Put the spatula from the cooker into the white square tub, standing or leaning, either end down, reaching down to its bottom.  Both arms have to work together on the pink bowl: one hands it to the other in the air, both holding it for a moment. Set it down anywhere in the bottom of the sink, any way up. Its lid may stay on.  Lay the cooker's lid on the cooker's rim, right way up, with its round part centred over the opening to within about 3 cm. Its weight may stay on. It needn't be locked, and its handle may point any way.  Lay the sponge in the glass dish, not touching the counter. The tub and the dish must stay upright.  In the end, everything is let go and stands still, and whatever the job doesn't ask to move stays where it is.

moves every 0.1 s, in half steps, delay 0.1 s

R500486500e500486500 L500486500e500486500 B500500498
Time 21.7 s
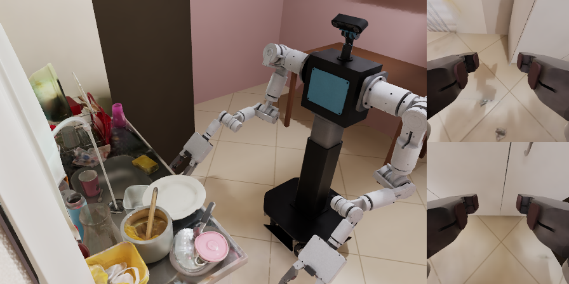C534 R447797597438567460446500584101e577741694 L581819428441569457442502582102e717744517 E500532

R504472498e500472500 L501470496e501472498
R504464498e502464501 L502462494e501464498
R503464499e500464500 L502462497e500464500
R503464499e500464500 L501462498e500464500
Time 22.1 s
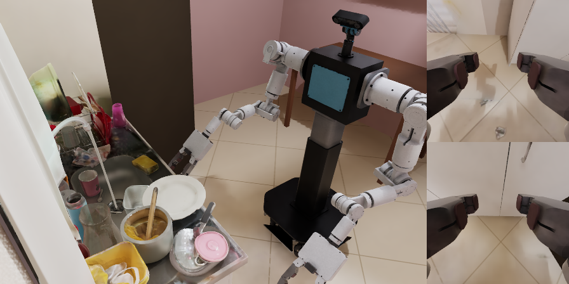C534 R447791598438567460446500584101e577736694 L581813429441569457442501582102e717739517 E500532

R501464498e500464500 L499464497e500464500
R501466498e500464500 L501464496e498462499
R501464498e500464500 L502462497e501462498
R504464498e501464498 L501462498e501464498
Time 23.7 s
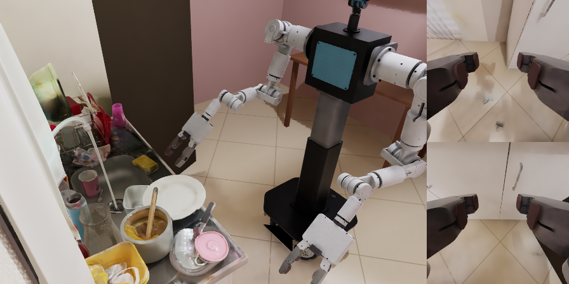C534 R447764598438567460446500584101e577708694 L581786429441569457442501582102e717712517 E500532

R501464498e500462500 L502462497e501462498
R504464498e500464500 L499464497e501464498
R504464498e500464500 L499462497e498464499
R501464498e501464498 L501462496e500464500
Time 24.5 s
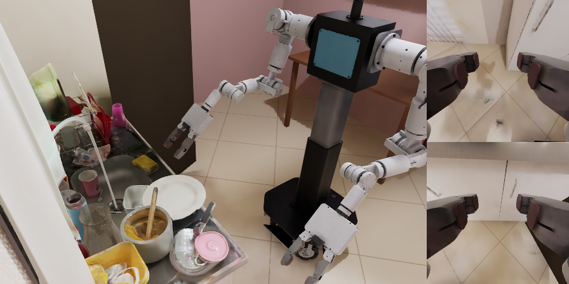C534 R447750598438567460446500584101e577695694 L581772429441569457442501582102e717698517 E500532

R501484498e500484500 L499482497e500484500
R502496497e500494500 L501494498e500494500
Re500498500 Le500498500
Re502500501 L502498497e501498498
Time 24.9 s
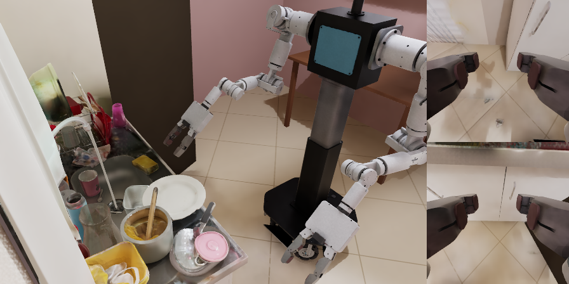C534 R447747598438567460446500584101e576691694 L581769429441569457442501582102e718694514 E500532

Re502500501 L501498496e499498497
L501498496
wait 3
R516482491494502494500 L497480505501506498500
R531466480488504485500 L492460509503514495500
R548442465482504476500e460488509 L487432513503522492500
R562422455476506472500e449484511 L480414515504526491500
R564412452474506470500 L475400519503530488500
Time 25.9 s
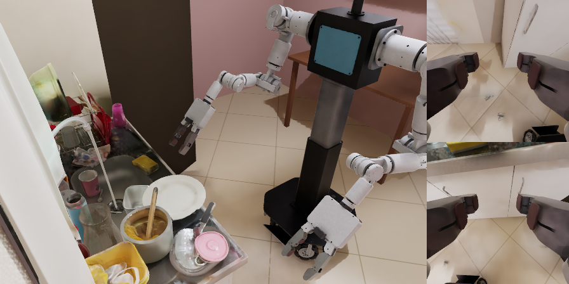C534 R456740592446571455450516585101e573690693 L580761432441573467452501588102e719692503 E500532

R573414446475506466500 L472394520503534488500
R576416438476506467500 L467394528503534488500
R579420430477504470500e476486453 L463398533502534487500
R583430428481500470500e480484451 L456406543502534487500
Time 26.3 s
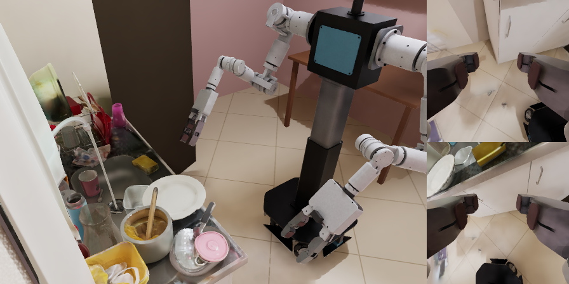C534 R472724581462574444461542582101e567688686 L575742439443580484475501597102e712682478 E500532

R583436428483498472500 L451412554502532487500
R584440422485498473495 L447422561499530487500
R586446423486498474495 L444428566499530487500
R588450420488496475500 L441436573499530487500
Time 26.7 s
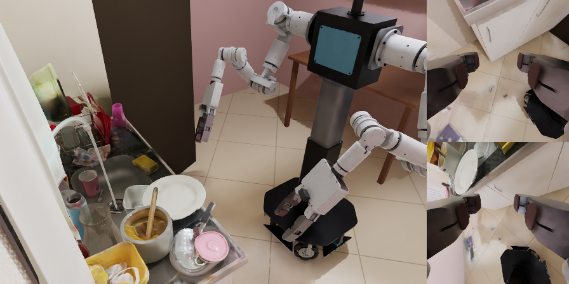C534 R490712566478573435472559576094e564685675 L566726451450586498499502600102e693668464 E500532

R588454420490494476500 L440440575496528488500
R588454420490494476495e490480462 L440444578496528488500
R589454418488496475495e489482471 L441444581498528489500
R589456422490496476500 L442446579498528489500
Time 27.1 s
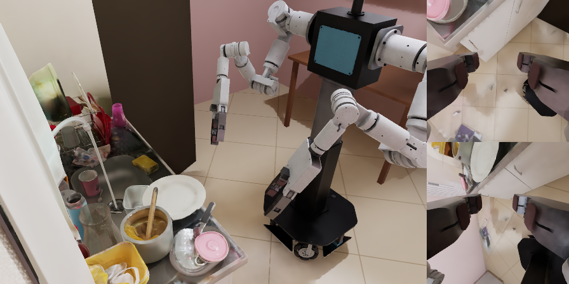C534 R509702549494570429482570570089e563681665 L555715468459591507520502598102e671655463 E500532

R589456422490494476500 L443448577498528489500
R581458427491494477496e491484477 L449452569498524489500
R574464434492496480495e484486492 L454458561499520490500
R549476456495496487500 L467468545499514494500
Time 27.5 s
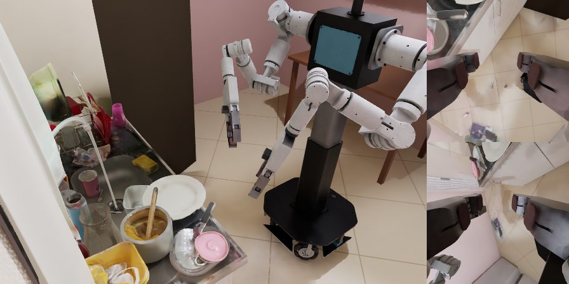C534 R528693533508564424493577564084e563678659 L544706483469594513539500592102e651640468 E500532

R535484470497498491500 L476476532498510496500
R517490485e490498508 L489488517499506497500
R506496494e487500515 L496494502
R498504503
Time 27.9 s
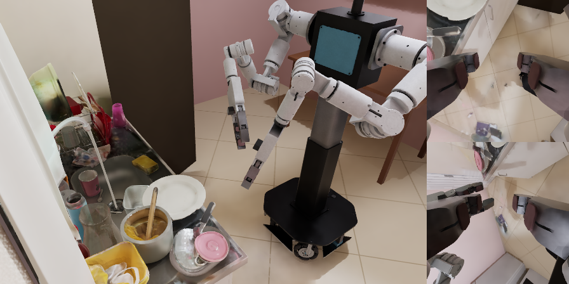C534 R534690527513562422497579562086e562677658 L540703489473595514545500589102e643632473 E500532

Le497506508
Le497506508
hold
hold
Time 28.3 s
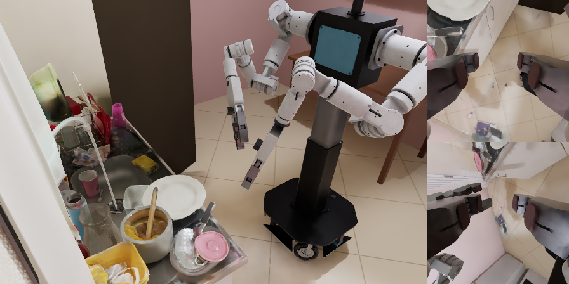C534 R534690528513562422497578562086e561677659 L539702488472595514545500589102e643632473 E500532

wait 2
B505502500
B509504500
B513507500
B516508500
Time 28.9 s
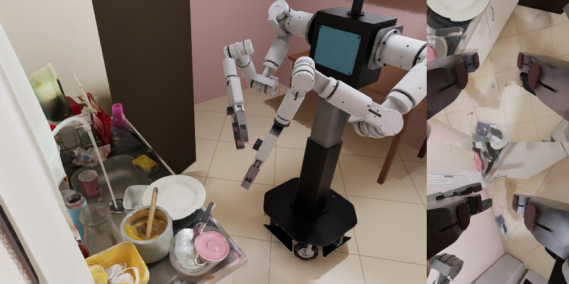C534 R533690527513562422497578562086e560677658 L539702488472595514545500589102e643632472 E500532

B517509500
B518509500
B518509500
B518509500
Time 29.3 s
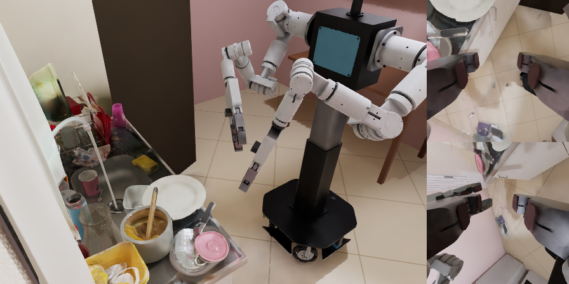C534 R531690523513562422497578562086e558677654 L537702484472595514545500589102e640632468 E500532

B518509500
B518509500
B518509500
B518510500
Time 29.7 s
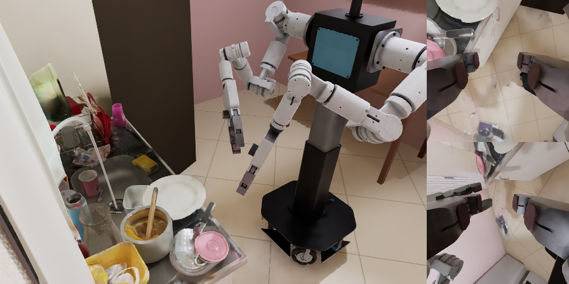C534 R528690519513562422497578562086e556677650 L534702479472595514545500589102e638632464 E500532

B517510500
B517510500
B517509500
B518509500
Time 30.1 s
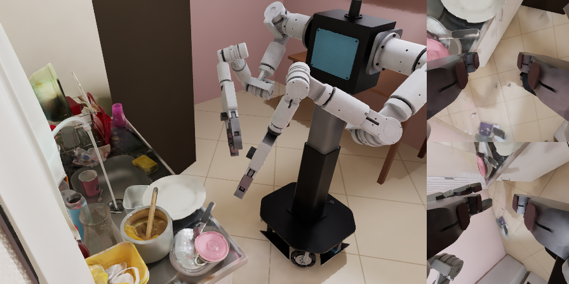C534 R526690514513562422497578562086e553677645 L532702475472595514545500589102e636632460 E500532

B518509500
B518509500
B518509500
B518509500
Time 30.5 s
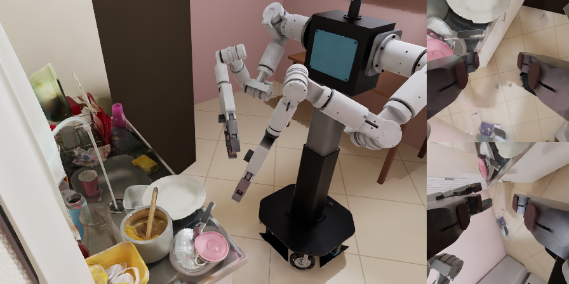C534 R524690510513562422497578562086e551677641 L529702471472595514545500589102e633632455 E500532

B517509500
B517509500
B517509500
B518509500
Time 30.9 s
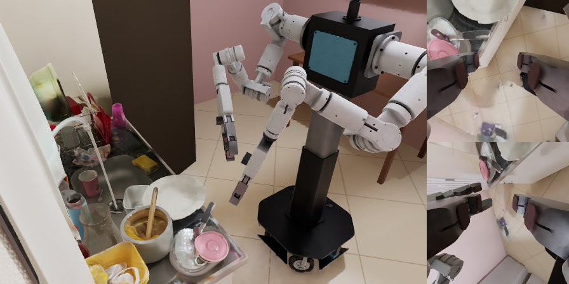C534 R521690506513562422497578562086e549677637 L527702466472595514545500589102e631632451 E500532

B518509500
B518510500
B518510500
B518510500
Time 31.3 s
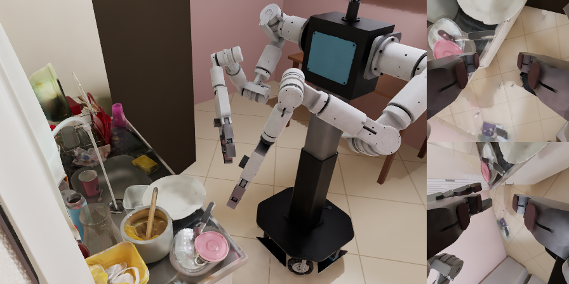C534 R519690501513562422497578562086e546677633 L524702462472595514545500589102e628632447 E500532

B518509500
B517509500
B517509500
B517509500
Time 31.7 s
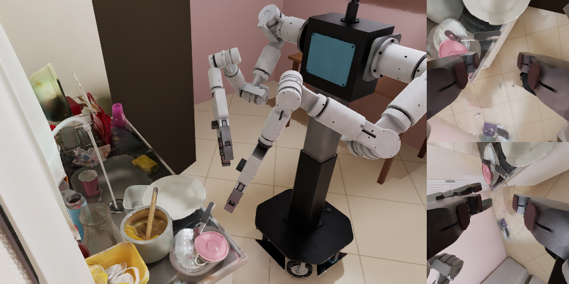C534 R516690497513562422497578562086e544677628 L522702458472595514545500589102e626632443 E500532

B518509500
B518509500
B518509500
B518509500
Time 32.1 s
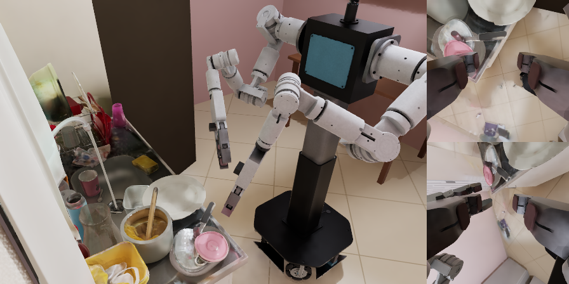C534 R514690493513562422497578562086e541677624 L520702453472595514545500589102e623632438 E500532

B518509500
B518509500
B517510500
B517510500
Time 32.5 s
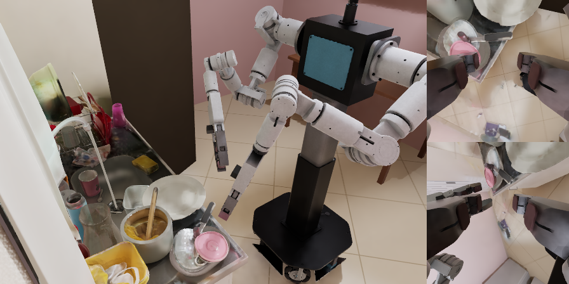C534 R512690489513562422497578562086e539677620 L517702449472595514545500589102e621632434 E500532

B517510500
B518509500
B518509500
B518509500
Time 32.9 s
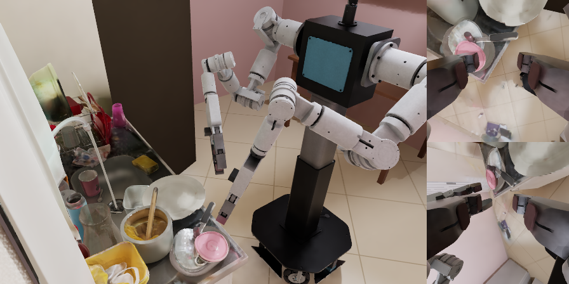C534 R509690484513562422497578562086e537677616 L515702445472595514545500589102e619632430 E500532

B518509500
B518509500
B518509500
B517509500
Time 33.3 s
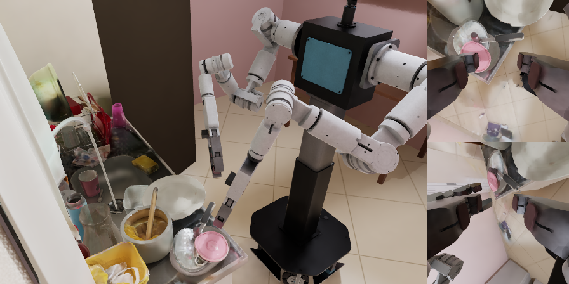C534 R506690479513562422497578562086e534677611 L512702440472595514545500589102e616632425 E500532

B517509500
B517509500
B517509500
B518509500
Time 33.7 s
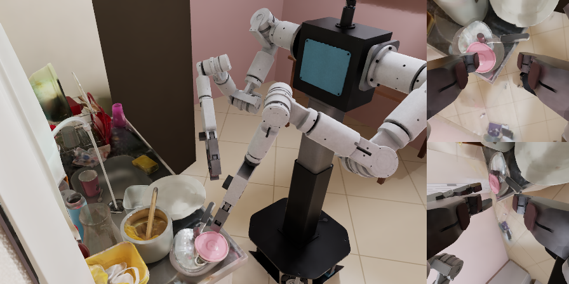C534 R504690475513562422497578562086e532677607 L510702436472595514545500589102e614632421 E500532

B518510500
B518510500
B518510500
B518509500
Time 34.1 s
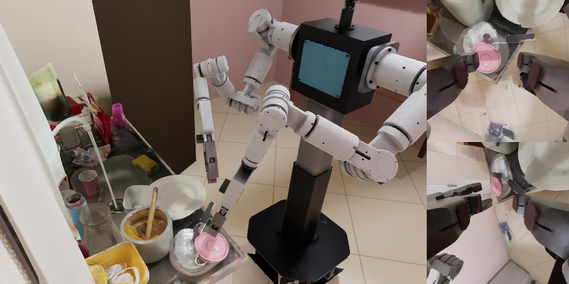C534 R502690471513562422497578562086e529677603 L508702432472595514545500589102e612632417 E500532

B518509500
B518509500
B517509500
B517509500
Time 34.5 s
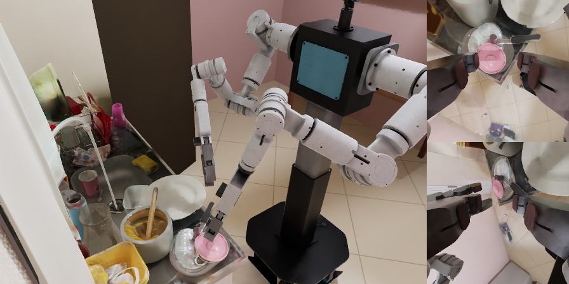C534 R500690467513562422497578562086e527677598 L505702428472595514545500589102e609632413 E500532

B517509500
B518509500
B518509500
B518509500
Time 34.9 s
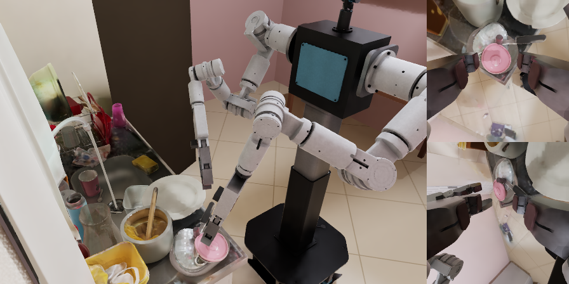C534 R497690463513562422497578562086e525677594 L503702424472595514545500589102e607632409 E500532

B513507500
B509505500
B505503500
hold
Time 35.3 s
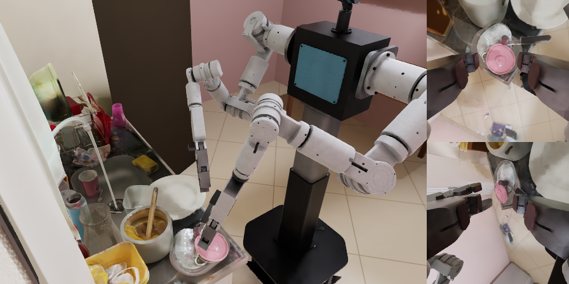C534 R495690460513562422497578562086e523677591 L501702420472595514545500589102e605632405 E500532

hold
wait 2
L496520502
L492542504
L490560508
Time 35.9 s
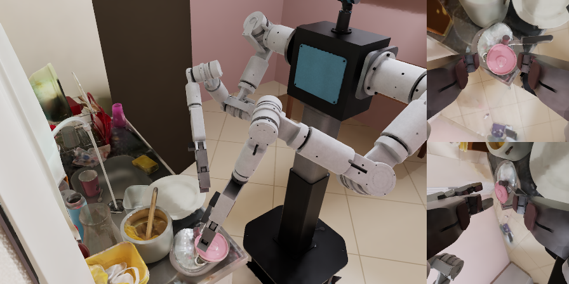C534 R495690459513562422497578562086e523677591 L500704420472595514545500590102e605633405 E500532

L489566509
L490554508
L494540506
L495528504
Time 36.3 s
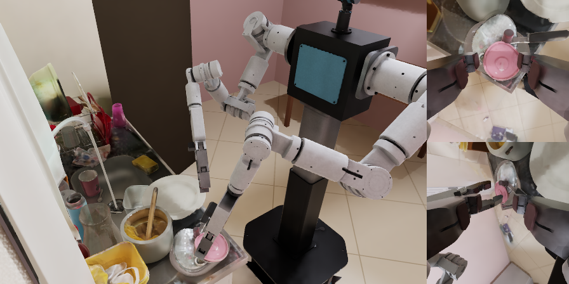C534 R495690459513562422497578562086e523677591 L498717421472595514545500590102e605638408 E500532

L495522504
L495520504
L495520504
L497518508
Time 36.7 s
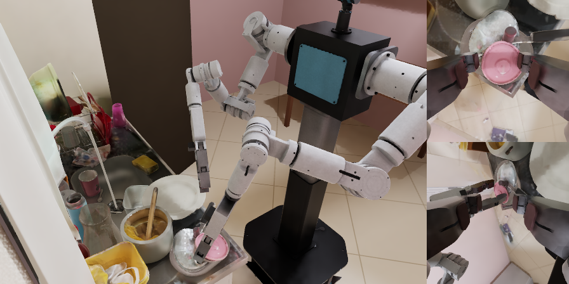C534 R495690459513562422497578562086e523677591 L497721422472595514545500590102e605639409 E500532

L499516509
L499508504
hold
L503500509500500500478
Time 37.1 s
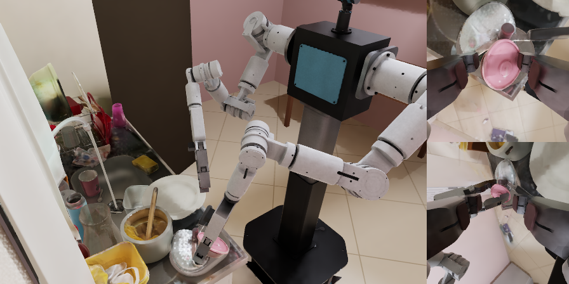C534 R495690459513562422497578562086e523677591 L496723423472595514545500589102e605641410 E500532

L509500518500500500478
L511500519498500499485
L510500521500500500479
L505500513500500500477
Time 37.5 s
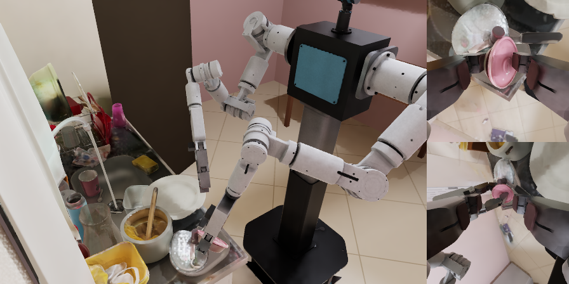C534 R495690459513562422497578562086e523677591 L498723428472595514545500589059e606642410 E500532

L502500504500500500465
hold
hold
hold
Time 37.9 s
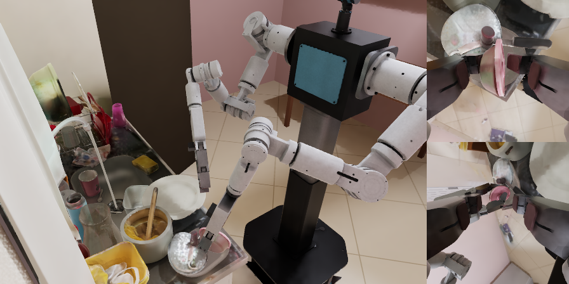C534 R495690459513562422497578562086e523677591 L498723428472595514545500589026e606643411 E500532

hold
hold
hold
hold
